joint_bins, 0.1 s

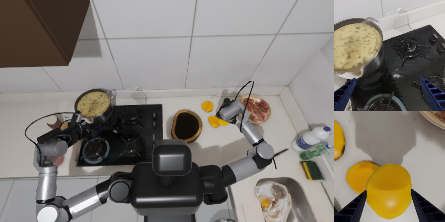R joints -55 -85 35 -99 -76 86 -31, 434 -419 91, 33 -18 -93, -50 -87 0, 71. L joints 56 77 86 -114 122 62 111, 346 423 282, 75 -29 -59, -37 -93 -2, 103. Camera -128 -6 1214, 50 -1 -86, -3 -100 -1

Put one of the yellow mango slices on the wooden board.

125 136 126 117 131 135 134 172 128 128 128 128 128 128 128 255
